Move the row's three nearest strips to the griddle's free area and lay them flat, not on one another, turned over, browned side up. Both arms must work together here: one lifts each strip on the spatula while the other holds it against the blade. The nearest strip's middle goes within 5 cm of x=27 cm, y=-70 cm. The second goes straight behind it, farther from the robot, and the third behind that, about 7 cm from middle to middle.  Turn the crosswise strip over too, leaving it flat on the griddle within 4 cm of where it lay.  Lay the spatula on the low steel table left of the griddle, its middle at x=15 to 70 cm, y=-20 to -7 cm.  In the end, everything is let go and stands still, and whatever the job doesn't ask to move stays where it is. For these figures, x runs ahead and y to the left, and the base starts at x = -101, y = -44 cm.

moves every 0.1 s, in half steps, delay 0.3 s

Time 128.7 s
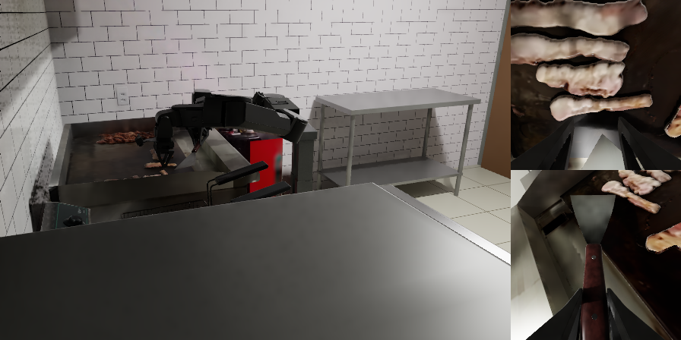C520 R442639706502564423407530523024e436604819 L415644657492600498467500595045e490580638

hold
hold
R500502498 L506518499503498494460
R498506498 L512534498505498491460
R498508498 L514544498506498487470
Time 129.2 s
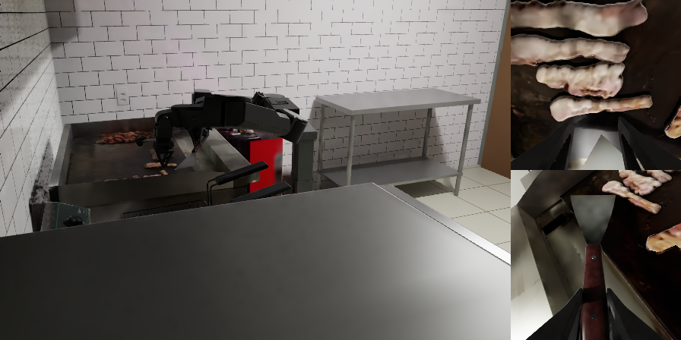C520 R442639705502564423407530523024e436604819 L414644656492600498467500594045e490580638

R498510500 L514544498506496485491
R500508500498498500490 L508540497506496487500
R500508500 L504542501506496487500e482532499
R498508502 L505524505505498491500e491524495
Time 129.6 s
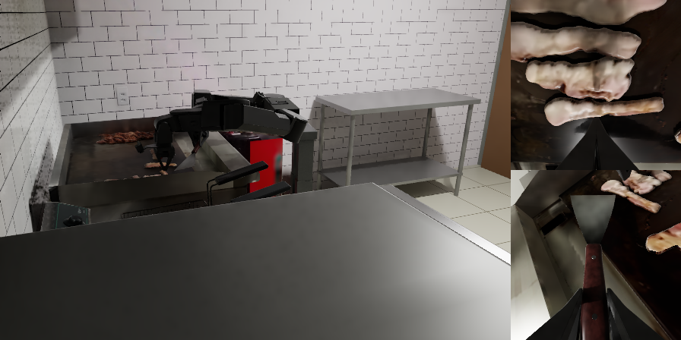C520 R442640705501564423407530523024e436605819 L416649656498600499467500594000e489582638

R496508501 L507512505
R496506501 L521512507
R496508501 L529510510
R496508501 L534510515
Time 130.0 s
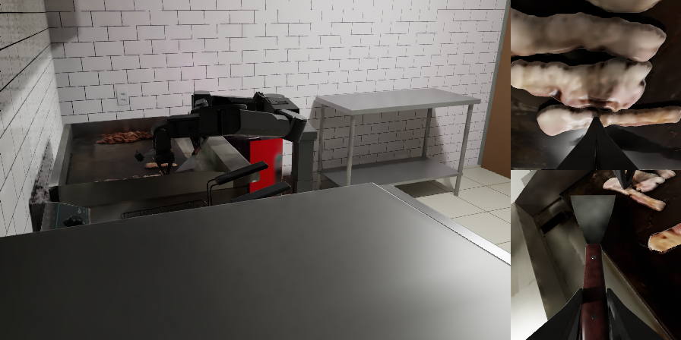C520 R442642705502563423407530522024e435606819 L417655656506600503464500593000e486586638

R498508502500498500490 L536510513
R500508502 L531494509
R496508501 L525476506
R496508501 L497476495502500500540
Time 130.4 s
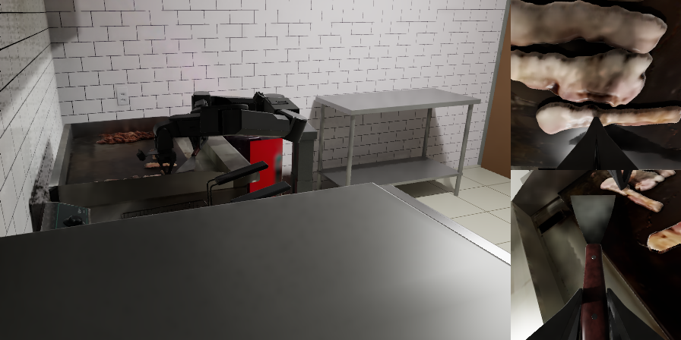C520 R442643704503563423407530521024e435607819 L419655657505600502463500593000e487586637

R498508502 L470476486501500504540
R500508502 L456488480502498502540
R500508502 L454494485500498502540
R500506502 L465502489498498500540
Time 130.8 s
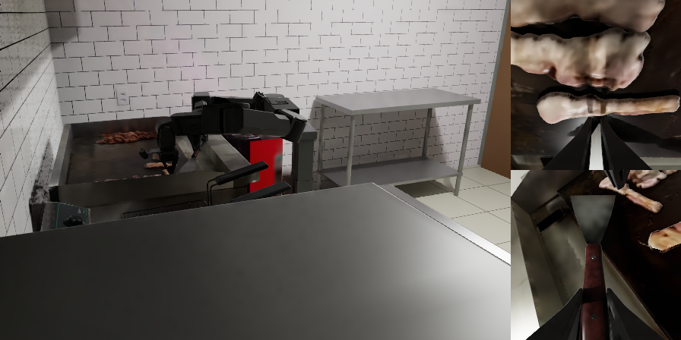C520 R442644704503563423407530521024e435608819 L421652658508600503465500594020e488585637

R500506502498498500490 L483508491498498502531
R498506500 L493514495500498502515
R495508503 L500520498500500500505
R495506503 L502518498
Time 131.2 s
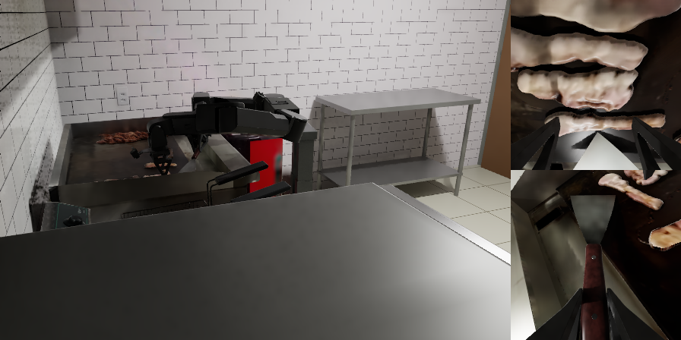C520 R442646704503563422407530520024e435609818 L414652656507600503465500593079e484585640

R497506504 L502514498
R497506504 L502508498
R497506504 L504512499
R497510504 L502512498
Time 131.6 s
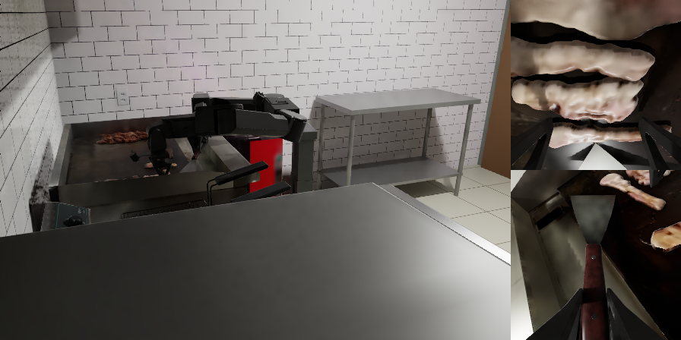C520 R442647704504562422407530520024e435609818 L413655655507600502464500593088e483587640

R497510504 L504512501
R499508506 L504506501
R497506506 L504508499
R499506506 L504508499
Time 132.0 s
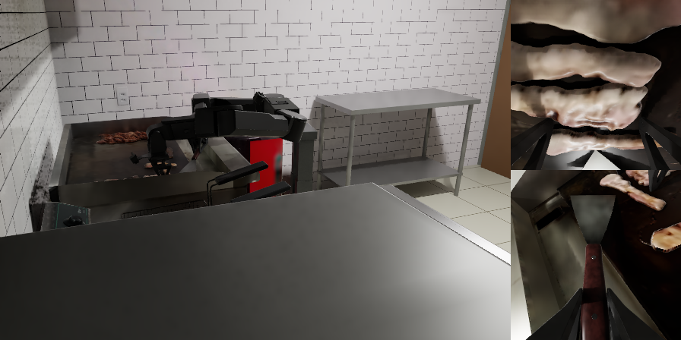C520 R442647704504562422407530519024e435610818 L413657655507600502464501593088e482587640

R499506504 L504508499
R499504504 L504506501
R499504504 L504506499
R502504502 L504506499
R502504502 L504506499
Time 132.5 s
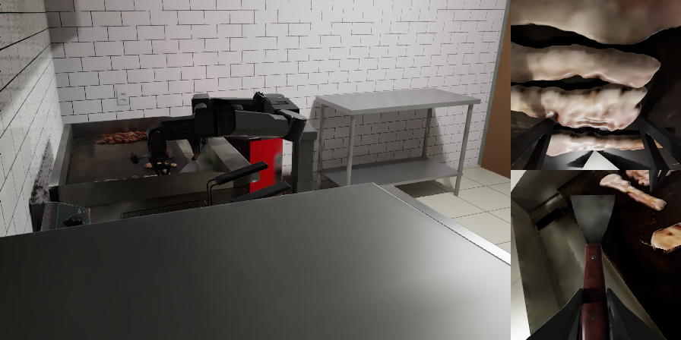C520 R442647704504562421407530519024e435610818 L413657655507600502464500593088e482587640

R502504502 L502504500
L504504501
L502504500
L504504501
L504504501
L502504500
L502504500
L502504500
L502504498
L504504501
R496500499502498500490 L515500510500502498500
R490502497 L525496522500506498500
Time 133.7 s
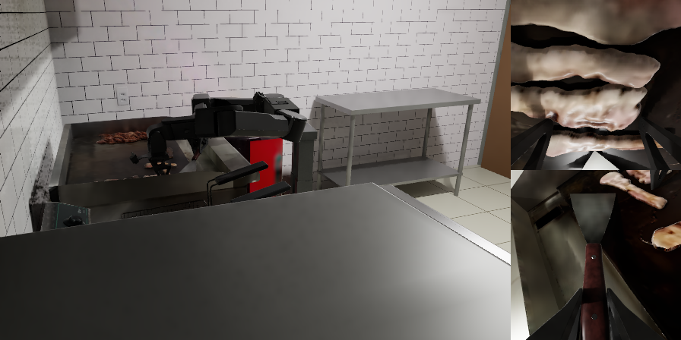C520 R442648704504562422407530519024e435610818 L413657655506600503464500593088e482588640

R481502493499502504490 L528496528502518498500
R475502490499502506490 L522496531502530498500
R500500500500500500490 L500500500500500500500
R500500500500500500490 L500500500500500500500
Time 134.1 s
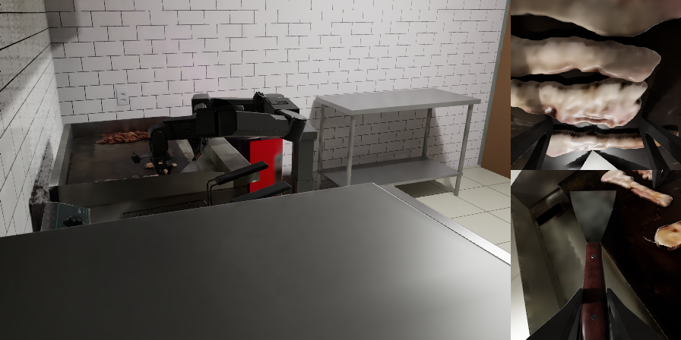C520 R442648704505563423406530518024e435610818 L414657656505600502466500594088e483588639

R505498497
R505498497
R505498497
R505498497
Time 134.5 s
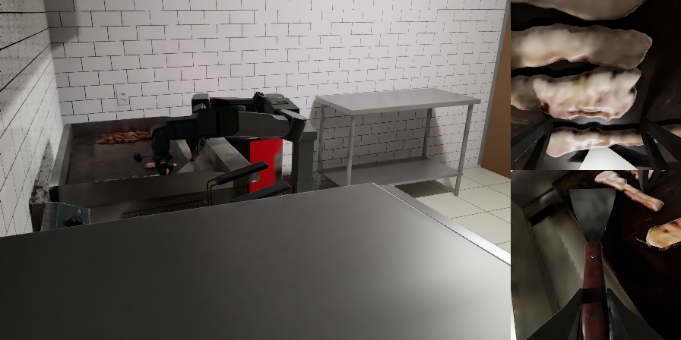C520 R440649704504564423406529519024e435610818 L415657657505600503471499596089e485587638

R505494497502498502490 L498496502
R505492495505498505490 L497494504498500498500
R498490498 L499494508498500498490
R494488499 L498494512498500498490
R490486499 L497494520498504498490
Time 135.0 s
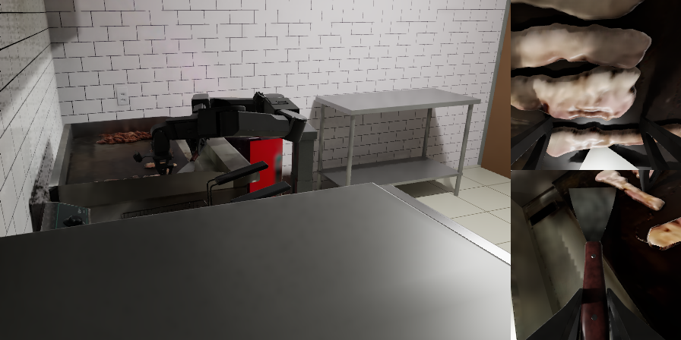C520 R440650704504564424406529519024e435610818 L415657657506600503471499596089e485587638

R488484500 L496494526500508500500
R482482499 L498494528500510500500
R480482497 L500494530500510500500
R482482497 L500494530500510500500
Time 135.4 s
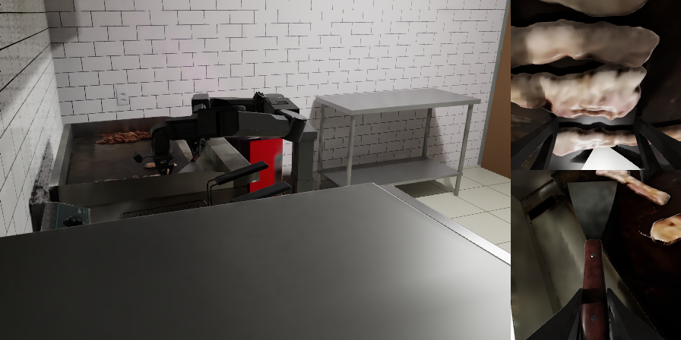C520 R441651705506566425406529518024e435610818 L416657657507600502470500595076e485587638

R484482498497504504490 L498494528500510500500
R486482498497502504490 L498494526500508500500
R486482498 L498494526500508500500
R484482498497504506490 L498494526500508500500
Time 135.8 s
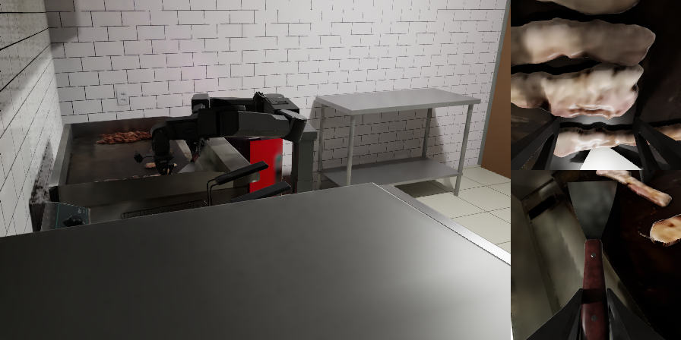C520 R440651705507566425406529517024e435610818 L416657658507600502471500596075e485587638

R488482498 L498494526500508500500
R496486499 L498494526500506500500
R498492500 L498494526500506500500
L498494526500508500500
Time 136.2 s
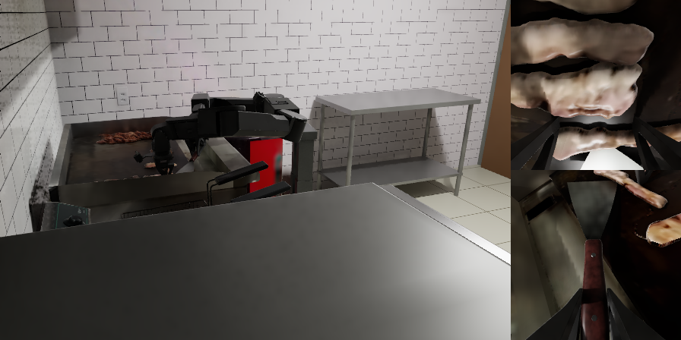C520 R439650705505566425406528518024e435610818 L416657658507600502471500596075e485587638

L498494526500508498500
L498494526500508498500
L497494524500508500500
L498494514
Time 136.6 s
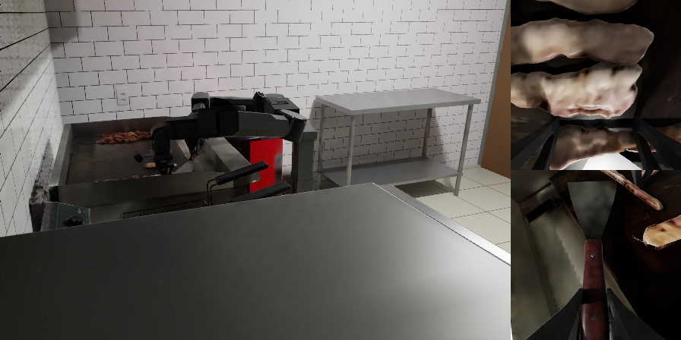C520 R439649705505566425406527518024e435609818 L416657658507600502471500596075e484587638

L499494504
L499494504
L499494504
L500496502
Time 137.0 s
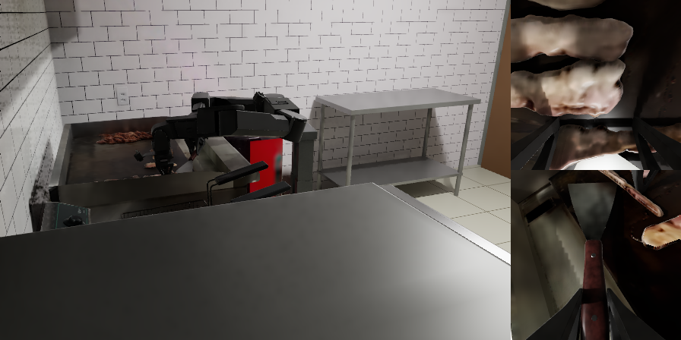C520 R438649705504566425406527518024e435609818 L416657661507600502474500597075e484587639

hold
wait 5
R502490500507498493490
R506478501512496488490
R500476500509498483490
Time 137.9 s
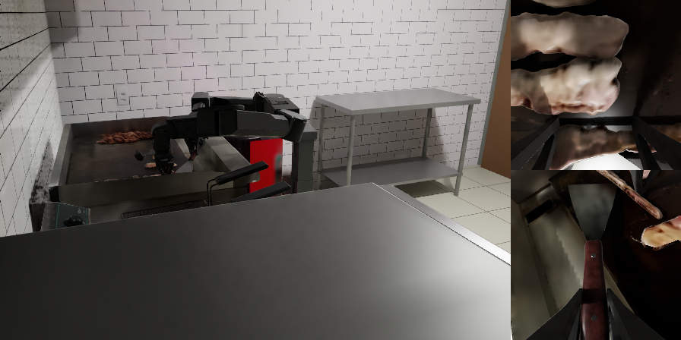C520 R438649705504566425405527518024e435609818 L416657661507600502475500597075e484587639

R495490503505500482490
R497502504504500484490
R499502504504498488490
R497500504504500488490
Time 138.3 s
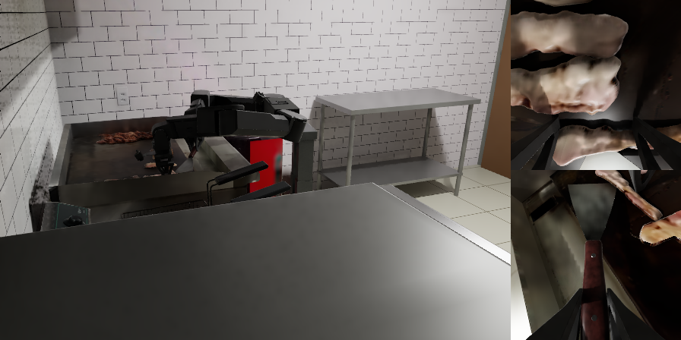C520 R438645707509570429407532520024e435605818 L416657661508600502475500597075e484587639

R493496507504500486490
R493498507504500488490
R493504503501502494490e498516502
R500506500e498516500
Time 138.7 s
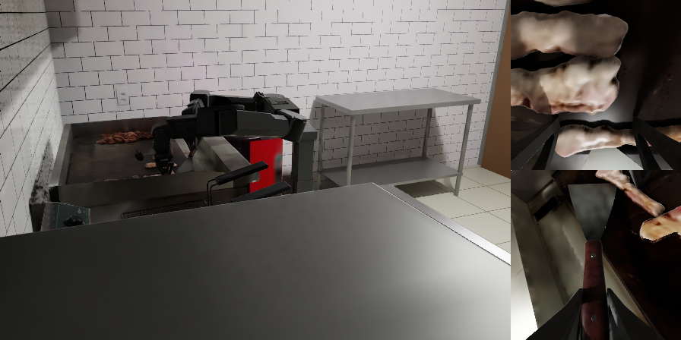C520 R438645707513571430409537520024e435605819 L416657661507600502475500597075e484587639

R502508498
R506514501501500494490
R504514501501500494490
R504512501
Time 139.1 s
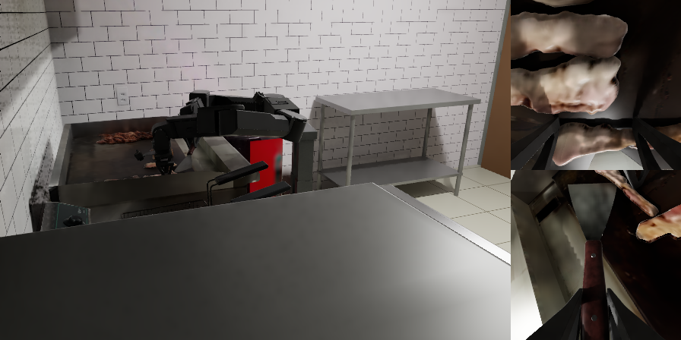C520 R436643708515571431410538520024e435605819 L416656661507600502475500597075e484587639

R504508501
R502504500
R502504498
hold
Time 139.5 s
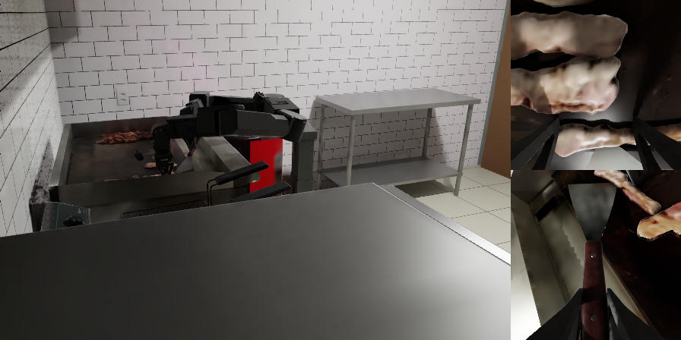C520 R437644708516571431410539520024e435606819 L416656661507600502475500597075e484587639

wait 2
R496500497503500496490 L497500504500498500494
R494496497503500494490 L495500505500498500494
R488500496502500498490 L496500512500500500493
R487504494499500504490 L498502514
R487508492499500508490 L500502512
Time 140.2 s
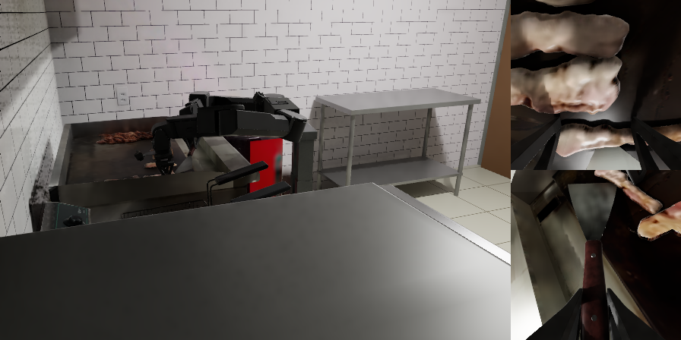C520 R437644708517571431411541520024e435607819 L416656661507600502474500597072e484587639

R491512491498498512490e497516493 L501500510
R493512491496498512490e497516493 L503498510
R495514489497500510490 L503498510
R497510493499500510490 L505500511
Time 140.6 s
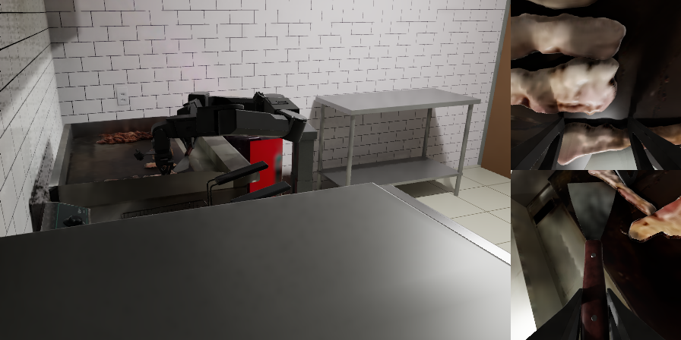C520 R433644709516571431411540521024e435607819 L416656662507600501473501596065e483586640

R499510494498498512490 L506500511
R499514494496498514490 L506500511
R503510496497498510490 L506500511
R504506499 L506504511
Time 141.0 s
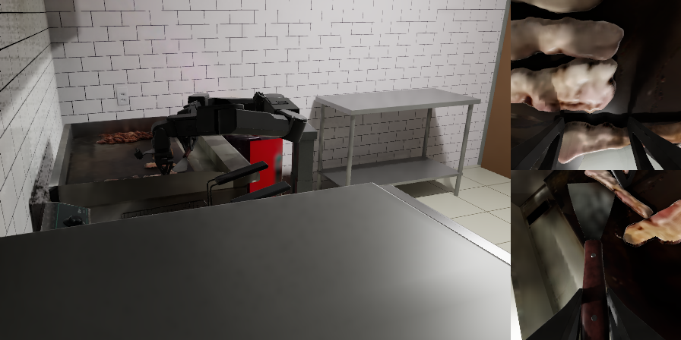C520 R432646708512570429409536520024e435610819 L415655662506600501473500596065e483586640

R508502497 L506506511
R508502497 L506506511
R508502497 L506506511
R508502499 L506504511
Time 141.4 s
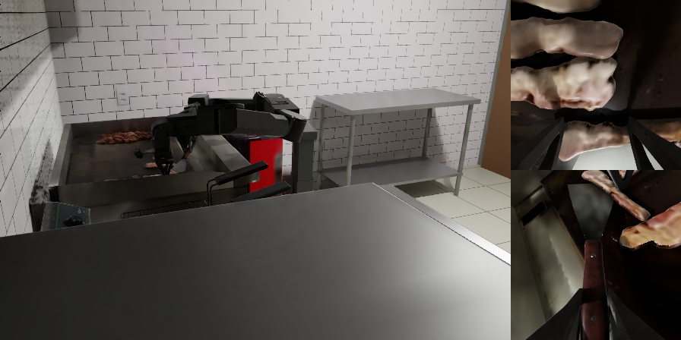C520 R431647707509569428408533520024e435610819 L415655662506600501473500596065e483586640

R506502499 L503504507
R504500499 L503504505
L501504504
L501504504
L501504504
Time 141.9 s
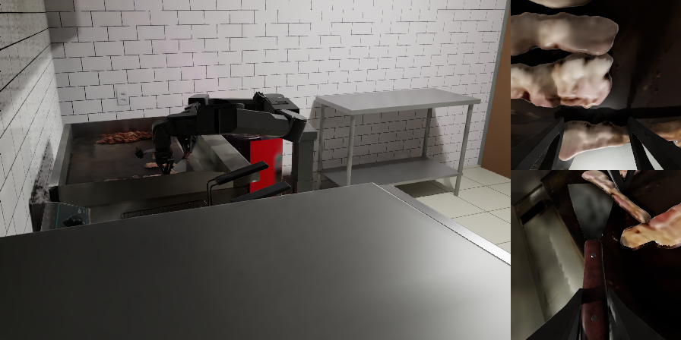C520 R431647707509569428407532519024e435610819 L416654662506600502473500596065e483586640

L502504502
L500502502
hold
hold
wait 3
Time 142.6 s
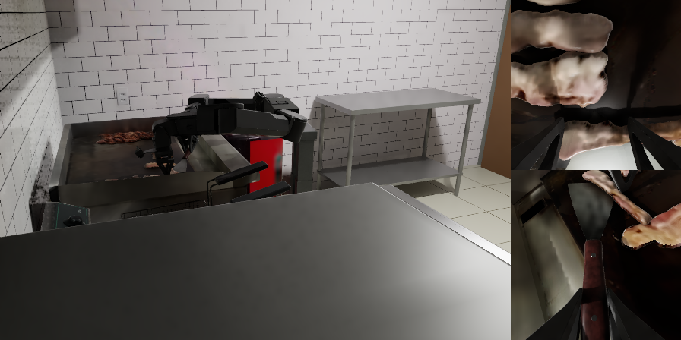C520 R432648707509569428407532519024e435610819 L416654663507600502474500597065e483586640

R500502500 L494502501500500500488
R502502500502500502490 L489504508500500500488
R500504502 L486504512500500500486
R500504500500500502490 L488506512500498500492
R497502504 L497504506
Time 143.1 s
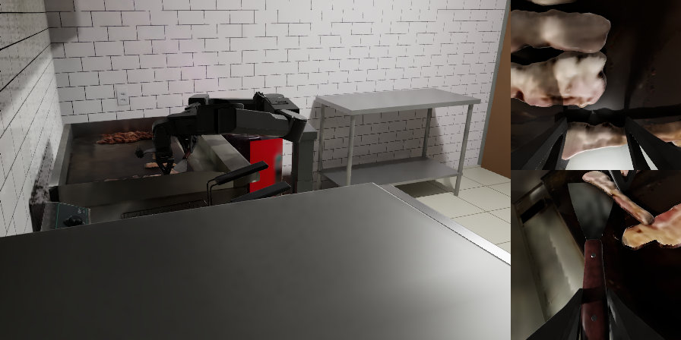C520 R432648707509569428407531519024e435610819 L416655664507600502474500597059e483586640

R497504506500500502490 L506500503
R497502510 L510498499
R494502513 L514496500
R490502517 L517492496
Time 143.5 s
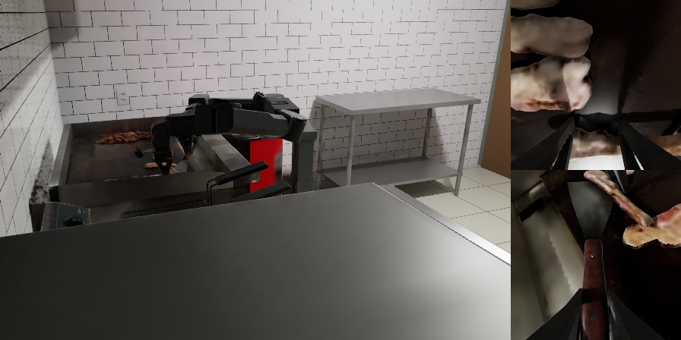C520 R432648707508570429406530519024e435610819 L415656666507600502474500597044e481586642

R488500516 L515488494
R488500516 L516488490
R484500516 L514488488
R482500514 L510488485
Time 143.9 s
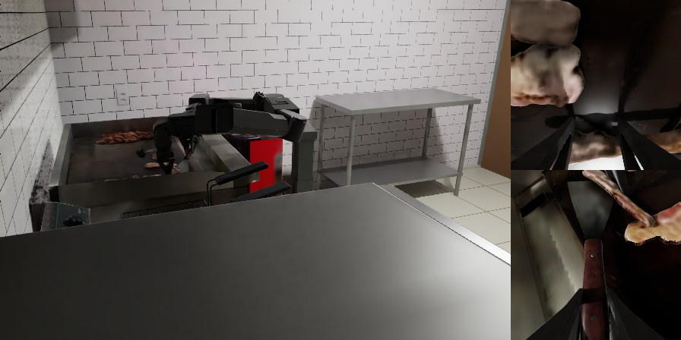C520 R433649708509570429406529517024e435610820 L417656669508600501476501597044e481586642

R484498510498506500490 L504490484
R485498508498506500490 L503490482
R483498508498506500490 L501490482
R483498508 L501490482
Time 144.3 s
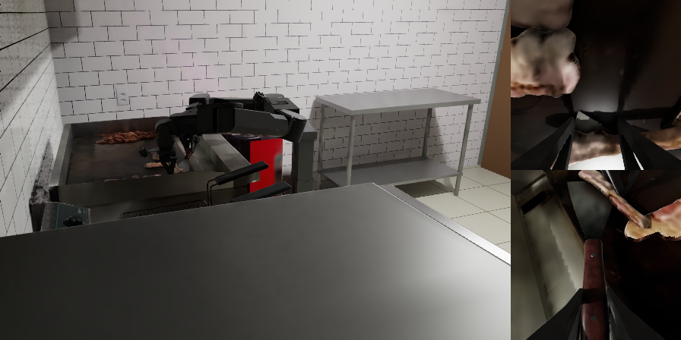C520 R433649710509570429406529516024e435610822 L418656669508600501477501597044e482585641

R483498508 L501490482
R489498505 L500492486
R492500503 L499494492
R496500501 L499496496
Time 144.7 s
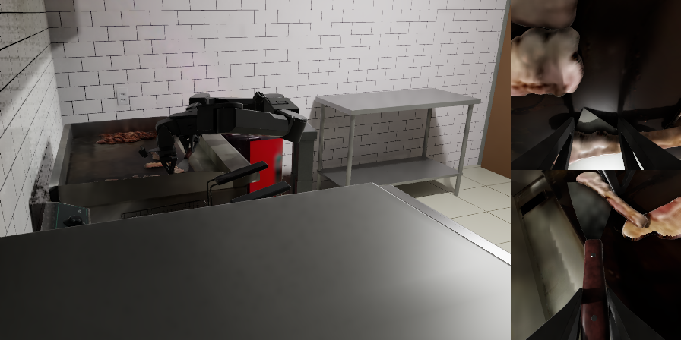C520 R433649710509569428406529517024e436610822 L419655669508600502476500597044e483585641

hold
hold
hold
hold
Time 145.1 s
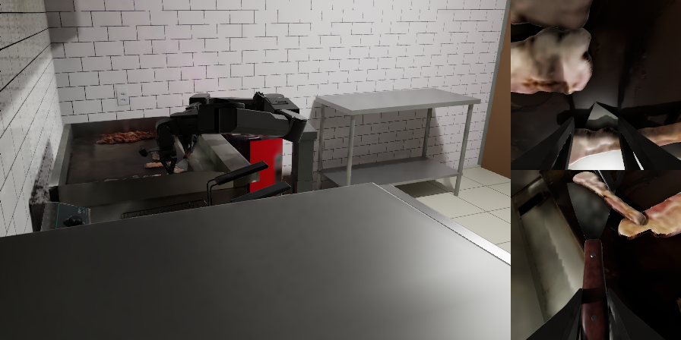C520 R431649711508569428406529518024e436610823 L419654667507600502475500597044e484585640

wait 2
R503498496 L493502503500504500500
R503494496502500500490 L489504508500508500500
R503490496503500496490 L488504516498512500500
R501486494503500492490 L483504522498516500500
R499482494506500487490 L485504522498516500500
R497480492506498487490 L488504514498510500500
R499480490503498490490 L491504507498506500500
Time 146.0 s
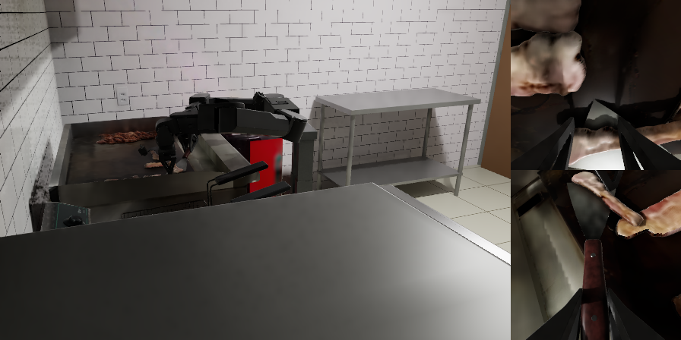C520 R431648711508570429407530519024e436610823 L418654669507600502481499598044e484585640

R497480492503500492490 L493506507
R499478492505500491490 L495506509
R497476490505498491490 L495506507
R497482490503498494490 L495506507
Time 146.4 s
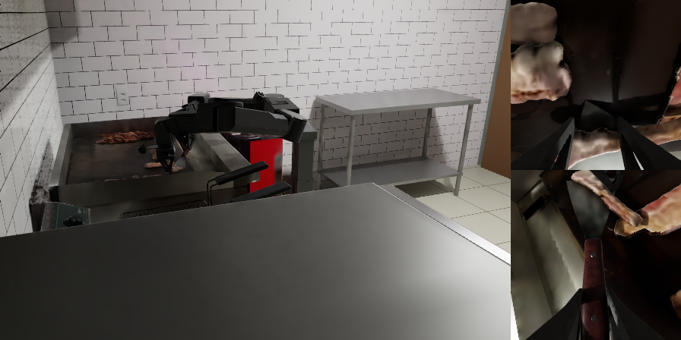C520 R430646712514571431410538521024e436609822 L417654670507600502487499599044e482584641

R499486490501500496490 L495506509e490494513
R501486492501500496490 L499506508e492494511
R503486490e497504490 L501506506
R503488490e497504492 L503506505
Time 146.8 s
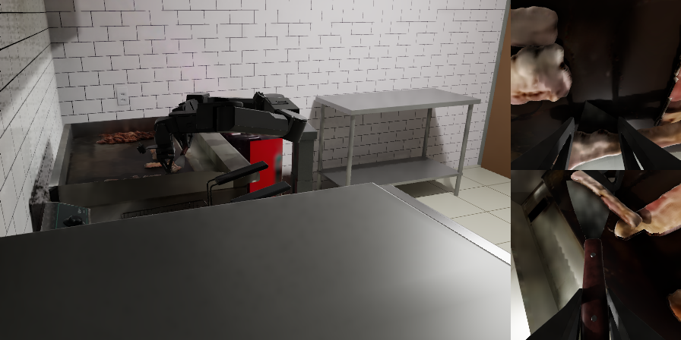C520 R429644711518572433412542522024e435608820 L416653670506600501487500599044e482584642

R505490491 L501508504
R505494491 L502508502
R505494491 L504508503
R505494491 L502508502
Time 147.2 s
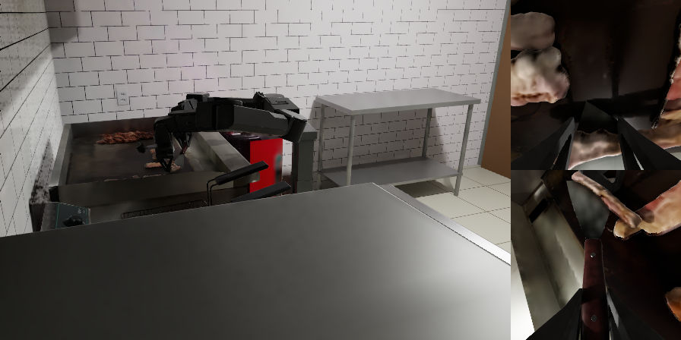C520 R428643711519573434413543523024e435608820 L416653671506600500487500599044e482583643

R505494493 L502508502
R505494493 L504508503
R505496495 L504508503
R505498495 L503506505
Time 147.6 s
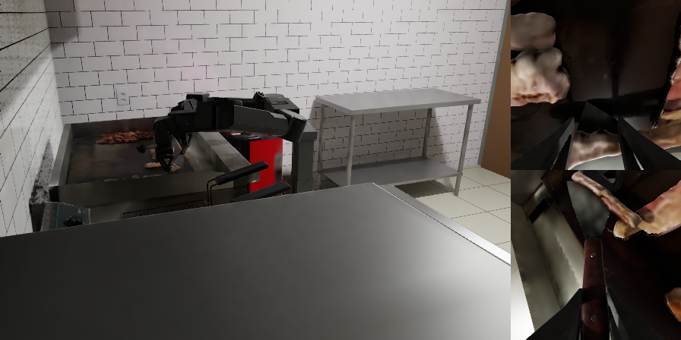C520 R428643711519573434413543523024e435608820 L416653671506600501487500599044e482583643

R505498497 L503508505
R507498497 L503508505
R505498497 L505508505
R507500497 L505508505
R504500499 L505508505
R504500499 L505508505
L505508507
L505508505
R506504501496498512490 L498490502500504498500
R510506501490496525490 L492472497500506498500
R514508512492496527490 L499454506500496500500
R512512528497500522490 L506440513499484504500
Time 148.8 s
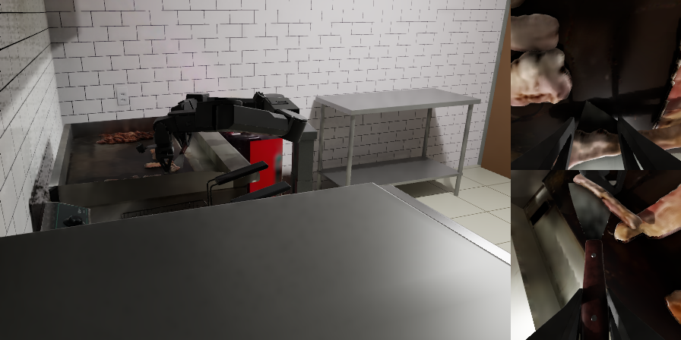C520 R428642710518572433412542522024e435608819 L415653670507600501487500599044e482583643

R498514544499506520490 L512434528501482508487
R488512555499508520490 L518442541499486510487
R484510568499510522490 L510452560499490510493
R485508575499512522490 L498454570499492510500
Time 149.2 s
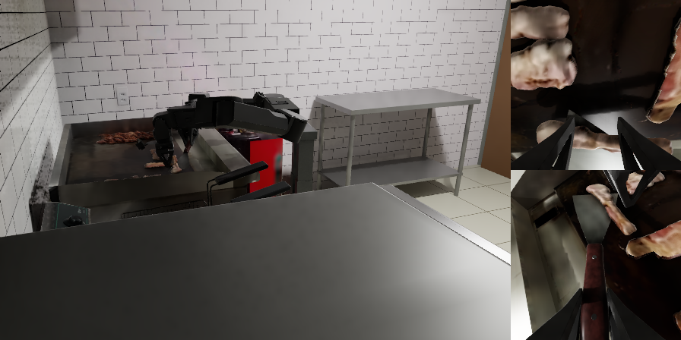C520 R433640707510568427406529515024e435608820 L416648670509600501482501598044e482581644

R482504584499514520490 L485454575498502512500
R479498586501512518490 L479454574498512514500
R482500568502510512490 L484462554500510512500
R478498568502512512490 L484464554500508512500
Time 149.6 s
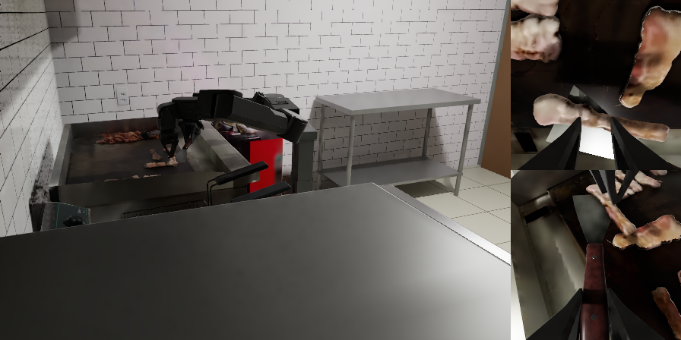C520 R431639716495563423403515518024e438608831 L418641680505600500469501595030e481576648

R477498574502514516490 L481464560498508512500
R478498572502514512490 L484466556499510510500
R477502574503512510490 L478468557500508512500
R477502575502512512490 L473468559500506514500
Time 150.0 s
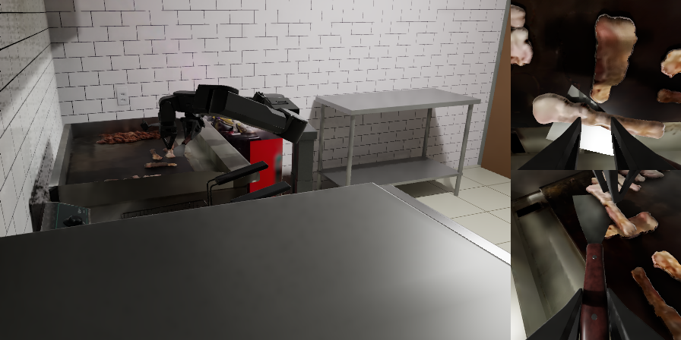C520 R429637726486560421403506523024e442608841 L414636691499600499474501597030e478573654

R476504569503514508490 L479472550501506510500
R478506570503514507490 L476478551501506506500
R480506568505512505490 L473480547503504505500
R480508568506512503490 L473482547503506505500
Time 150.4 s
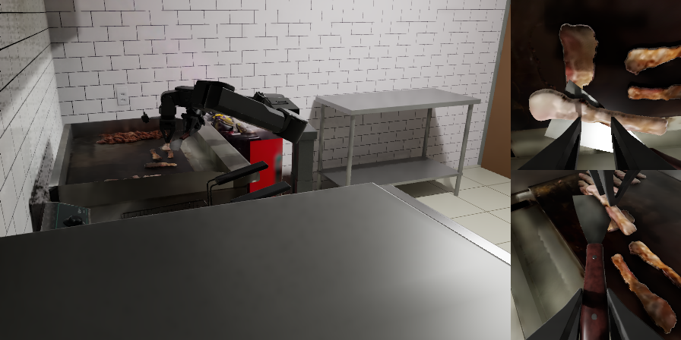C520 R426635736477557421404499528024e447608851 L411633703493600497481502598030e474571662

R477508561504514503490 L478488539
R482508554504512503490 L482490530504502503500
R485510550506510501490 L484490530
R485510546506510501490 L484490524
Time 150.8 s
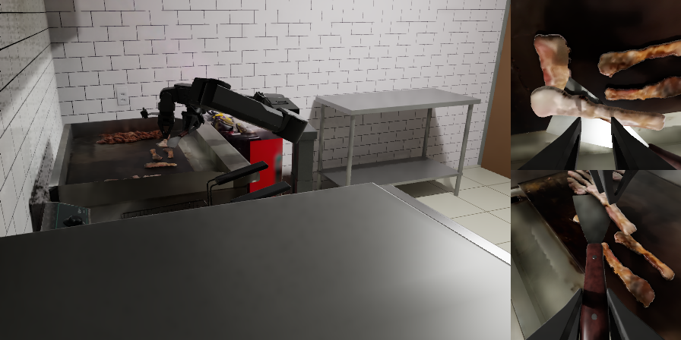C520 R424635745472556422405497532024e452608858 L407632712491600497485501599030e470571669

R488510539504508501490 L488490516502500502500
R489510537504508501490 L490490513
R489512537504508499490 L490492513502502502500
R489510537506508499490 L488494512
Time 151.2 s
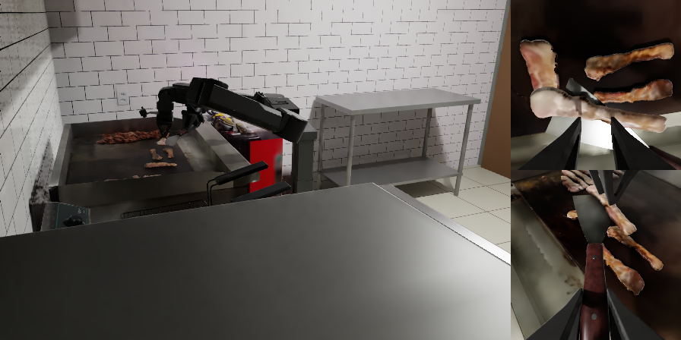C520 R423635749470556423406497535024e455608862 L405632717491600498487501599030e467571673

R487510535504508499490 L491494509
R490510529504508501490 L493496503
R488510527504508499490 L494500501
R490510525504508499490 L494498501
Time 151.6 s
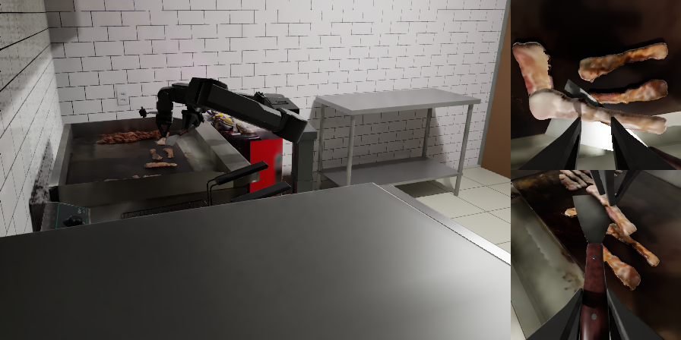C520 R422635751469556423406496535024e456608863 L404632719492600498489501599030e466571675

R490510525504508499490 L496496499
R490508525504506501490 L496492499
R493506519504506501490 L496492499
R495504509 L496490499
